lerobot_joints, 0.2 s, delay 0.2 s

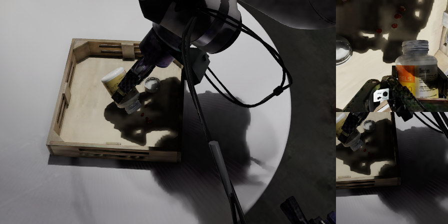R joints -30 44 28 -102 32 135 -62, 667 74 67, 9 65 -75, -53 67 52, 55. Camera 160 278 806, 47 -30 -83, -54 -84 0
{"j1.pos": -29.6, "j2.pos": 44.2, "j3.pos": 28.2, "j4.pos": -101.8, "j5.pos": 32.5, "j6.pos": 135.4, "j7.pos": -62.3, "grip.pos": 62}

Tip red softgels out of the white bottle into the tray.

{"j1.pos": -12.6, "j2.pos": 44.6, "j3.pos": 16.8, "j4.pos": -89.3, "j5.pos": 11.2, "j6.pos": 123.3, "j7.pos": -45.4, "grip.pos": 17}
